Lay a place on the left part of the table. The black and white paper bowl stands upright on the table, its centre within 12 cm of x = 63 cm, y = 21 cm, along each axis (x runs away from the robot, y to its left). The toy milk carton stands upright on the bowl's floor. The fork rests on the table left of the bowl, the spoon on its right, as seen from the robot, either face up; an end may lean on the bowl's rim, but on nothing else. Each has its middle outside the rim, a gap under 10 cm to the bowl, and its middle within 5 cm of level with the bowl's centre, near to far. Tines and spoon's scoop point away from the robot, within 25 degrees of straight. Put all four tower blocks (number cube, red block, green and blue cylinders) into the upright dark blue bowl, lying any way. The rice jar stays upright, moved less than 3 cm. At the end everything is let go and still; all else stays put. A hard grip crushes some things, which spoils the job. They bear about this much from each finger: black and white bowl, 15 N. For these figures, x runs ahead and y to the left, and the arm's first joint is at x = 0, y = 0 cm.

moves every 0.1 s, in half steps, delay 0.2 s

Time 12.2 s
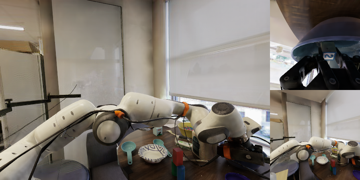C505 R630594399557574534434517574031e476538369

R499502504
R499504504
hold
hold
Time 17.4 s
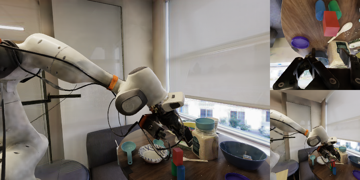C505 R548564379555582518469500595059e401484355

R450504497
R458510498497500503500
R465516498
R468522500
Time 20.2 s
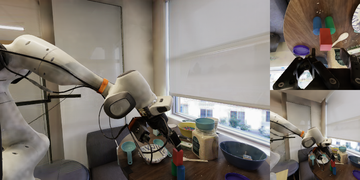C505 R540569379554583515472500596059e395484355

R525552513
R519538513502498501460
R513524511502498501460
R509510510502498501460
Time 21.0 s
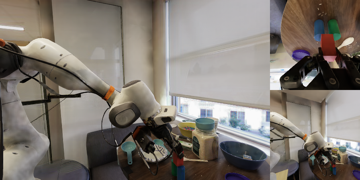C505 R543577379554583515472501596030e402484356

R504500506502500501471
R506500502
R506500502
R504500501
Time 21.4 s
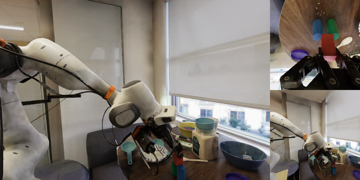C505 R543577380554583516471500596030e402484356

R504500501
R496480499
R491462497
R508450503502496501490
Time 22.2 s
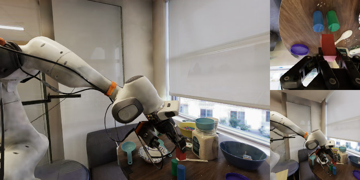C505 R548570381555582518470499595030e404484356

R593490526504482506490
R601496527504482506490
R603500527504482506490
R605500528505482504490
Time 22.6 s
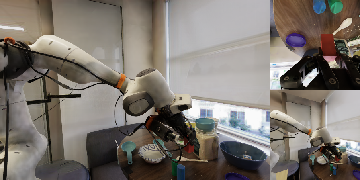C505 R559566384553581525463496593030e413485358

R605502528506482502490
R603500527506482502490
R603500525506482502490
R604500523506482502490
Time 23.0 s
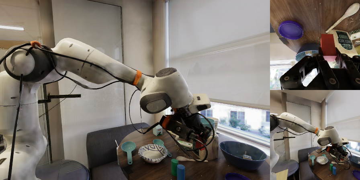C505 R575566389550580532454493589030e428489362

R605500522506482502490
R605502520506482500490
R607504522508482501490
R607504522508484501490
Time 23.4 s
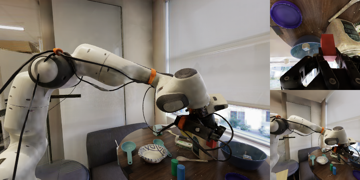C505 R587566392548579537448492585030e440495364

R607510522510484501490
R608514523511484500490
R607518522511482500490
R603524521509484499490
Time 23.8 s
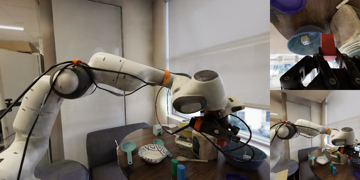C505 R601568396546578543442489580030e453505365

R599528520509486499490
R585542519509490499490
R569550520509492499490
R549540511506496500490
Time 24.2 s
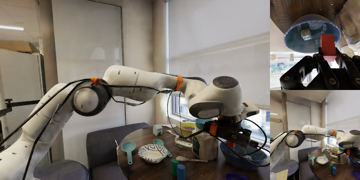C505 R615574401543576549436488576030e466519366

R535536508506498500490
R524528504
R518524502
R515520499
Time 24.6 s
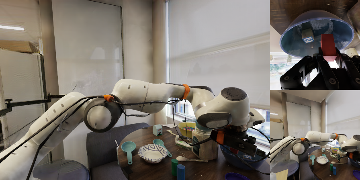C505 R619583404543575550434488574030e472529367

R513514494
R513510494
R511508491
R511506491
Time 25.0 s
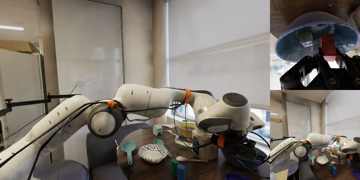C505 R620586406542575551434487574030e474532367

R511508491
R513508492
R513506492
R512500489
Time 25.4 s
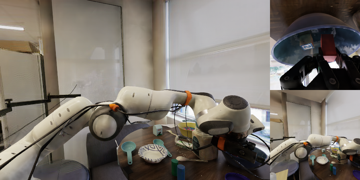C505 R621589407542575551434487574030e475534367

R511496487
R509492486
R507490486
R507490486
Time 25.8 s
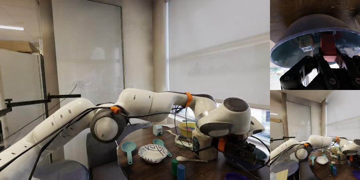C505 R621590407542575551434487574030e475536367

R506492487
R504496489
R502498494
hold
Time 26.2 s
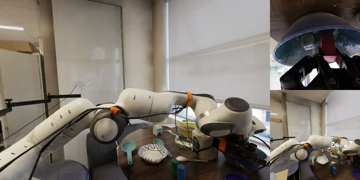C505 R622589405543574552434486574030e475536367

hold
hold
hold
hold
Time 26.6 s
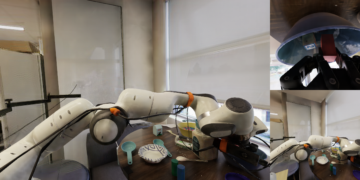C505 R622588405543574552434486574030e475536366

hold
R499502497497500501514
R499502497497500501510
R499502497497500501510
hold
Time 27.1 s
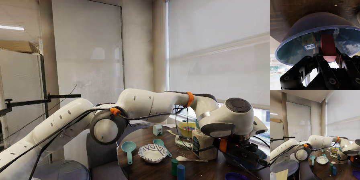C505 R622588405543574552434486574036e475536366

hold
hold
hold
hold
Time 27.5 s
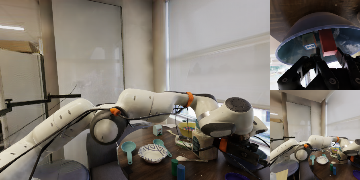C505 R622588405543574552435486574040e476536366

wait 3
R494484494
R489466490
R479442480
R471422475
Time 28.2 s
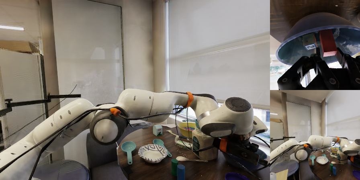C505 R623587405543574551435487574040e475535366

R452422466499506508500
R433432462499514515500
R411460458498526525500
R390484457496534530500
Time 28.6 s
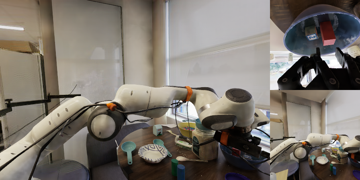C505 R621577400544575549438486578040e472528366

R376500461494540534500
R367506462494544534500
R364508465493548532518
R363508467493550527518
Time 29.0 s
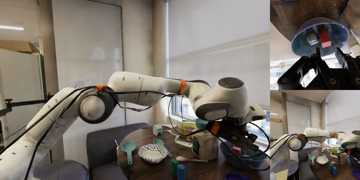C505 R611575395541582540455481587040e465518367

R361508473493552525516
R359510479495552521506
R358510482493552519500
R357510484494552517500
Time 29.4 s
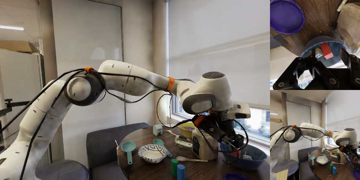C505 R596576390537590523486481597058e453505370

R357510486495552515500
R358510487495550513500
R360512487494550511500
R362512490495550509500
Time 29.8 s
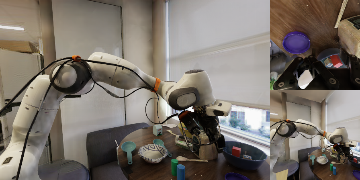C505 R581576387533594507515488598058e442497371

R362512494494550506500
R363514499494550504500
R361514505494550504500
R358514508494550504500
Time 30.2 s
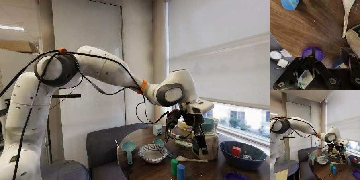C505 R568577384532595493539494592058e433492369

R387512509499534504500
R392510511499530502500
R401510510497526501500
R403510511496526501500
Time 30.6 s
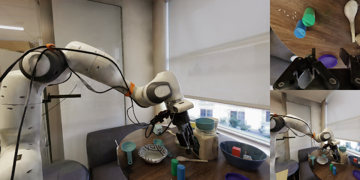C505 R555577384528594481562498579058e424488366

R418510516499516502500
R425514516499512502500
R432518512499510502500
R435520509499510502500
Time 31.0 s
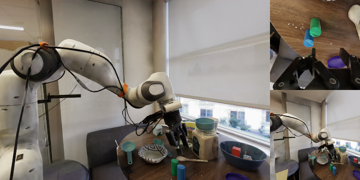C505 R548578384527593475571499570058e421487364

R438520512499508502500
R442518514499506502500
R447520513
R454522511
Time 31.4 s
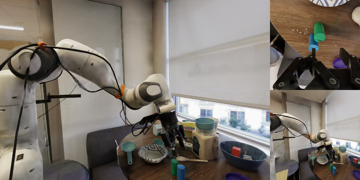C505 R545580384526592471576499565058e420486363

R456524510
R461520510
R464514513503496503500
R468510514503494503500
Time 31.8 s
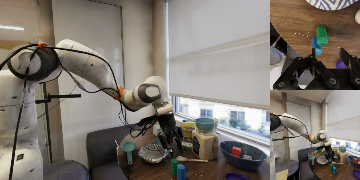C505 R543582383525592470577500564058e419486363

R468508514503494503500
R468508514503494503500
R468508514503494503500
R471508511504494501500
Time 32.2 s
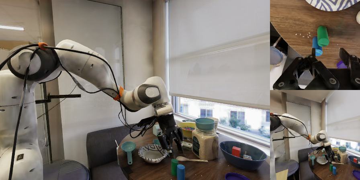C505 R542582384524592470577500564058e419486363

R478504507
R489500502
hold
R504500499
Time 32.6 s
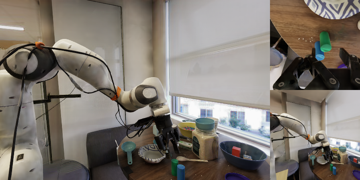C505 R538583385524593471576501565058e417486362

R509502499
R509504499
R507502498
R506502500
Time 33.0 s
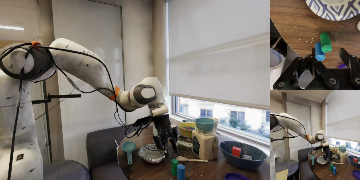C505 R538583385525593473576499565058e416485361

R506502500
R506502500
R506502500
R506502500
R506502502
R504500501
R504498501
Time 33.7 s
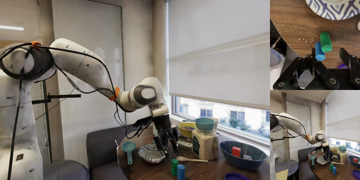C505 R538583385525593472575500566058e416485361

R504496501
R504496499
hold
hold
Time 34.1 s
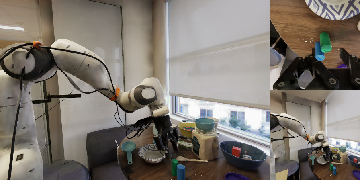C505 R539583385525593472575499566058e417486361

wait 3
R501512496
R505524491
R508538490
R510548489
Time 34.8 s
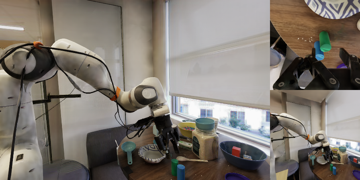C505 R539584385525593472576500565058e418486362

R509550493
R505550493
R499536496502500501460
R497522497502500501460
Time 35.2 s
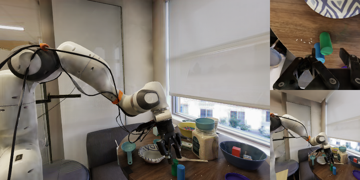C505 R541591383524593471576501565056e420487364

R494510498503500499460
R496504501503500499460
R496502501503500497465
R496502501503500497471
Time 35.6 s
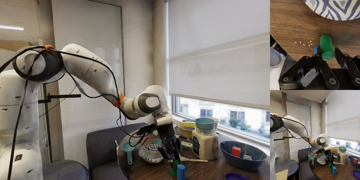C505 R542592383523593470576502566029e422487365

R494502500503500499471
R492502497503500499471
R490502499
R490502499
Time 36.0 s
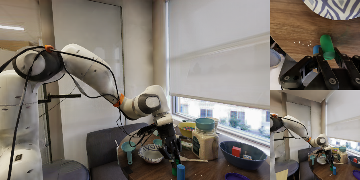C505 R542592383524593471575500566029e422487365

R490502499
R491502501
R492482506
R492462510499498502490
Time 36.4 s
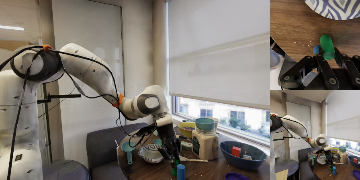C505 R541592383525593472575500566029e421487364

R509438510499490502490
R525418507501482503490
R547408506501470504490
R561406506502464505490
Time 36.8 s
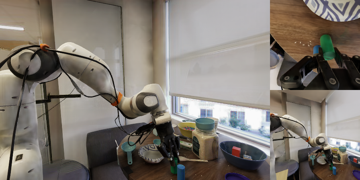C505 R542587384527593474571499570029e419486362

R569410507502460507490
R576414507500456506490
R581422509500456506490
R587430511499456504490
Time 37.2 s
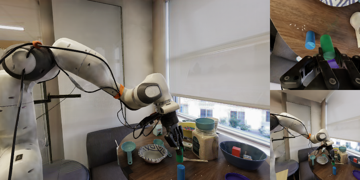C505 R549575384531593481557498582029e419486362

R597452513497456503490
R607468514497454503490
R619486518497454501490
R629494519496454499490
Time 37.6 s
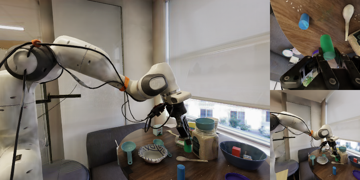C505 R558566385535593488537498593029e422487363

R634500521495454496490
R636502522496452494490
R637502526496452492490
R637502526498452493490
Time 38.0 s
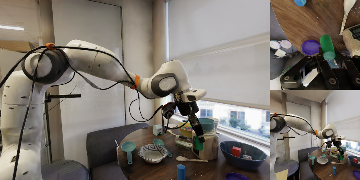C505 R574566386538592495512500599029e433491368

R635502526499452491490
R637502526497452490490
R637502526498452489490
R636502528498452487490
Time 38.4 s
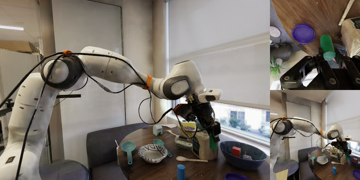C505 R589565387542591502489502599029e444498371

R636506528498452487490
R634508528498452487490
R624522526498454487490
R612536524498456487490
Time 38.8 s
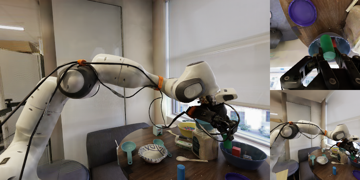C505 R602565388546588508470507595029e453505371

R591562523501464490490
R576576524503472492490
R566580523505480493490
R554564521506486494490
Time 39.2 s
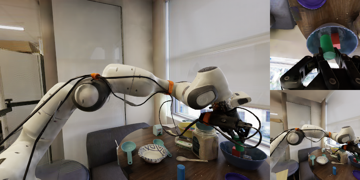C505 R613572390548587513454512588029e463515370

R547554518506490494490
R541542516508494496490
R537536515508496496490
R533532514510496497490
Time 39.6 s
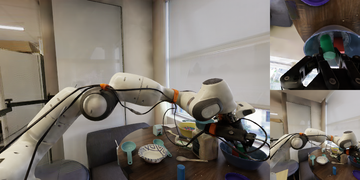C505 R617582391548586514450514586029e467521370

R531530513510496497490
R528524510510496497490
R528520510510498497490
R528520510510498497490
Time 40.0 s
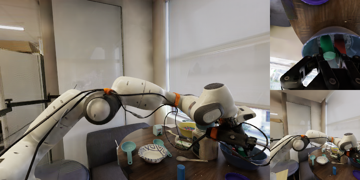C505 R619586392548586515450514585029e469524371

R526522509510498497490
R526524509510498497490
R525520509509498499490
R525514509509498499490
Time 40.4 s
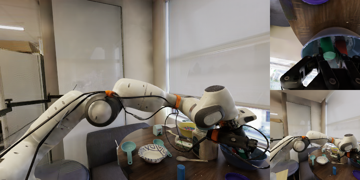C505 R620588392549586515450514585029e470526371

R522508510509498499490
R520506509509498499490
R516506508509498499490
R516508508509498499490
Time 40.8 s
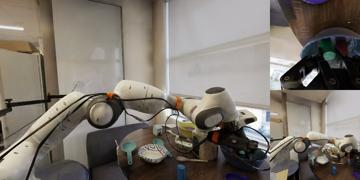C505 R621589393549586515450514585029e471528371

R515506505507498498490
R514498503
R509492503
R505490504
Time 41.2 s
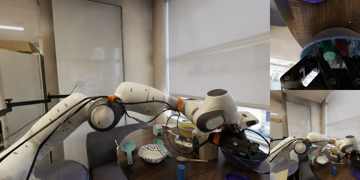C505 R623591393549585518450511586029e472530370

R501492504
R497496503
R496500501
R494502498
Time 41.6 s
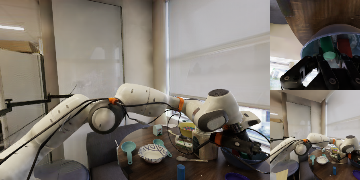C505 R624589394550584519449511586029e473531370

R494502498
R494502498
R494502498
R494502498
R496502499
R496500499
R496500499
R496500499
R496500499499500502514
R496500499499500502510
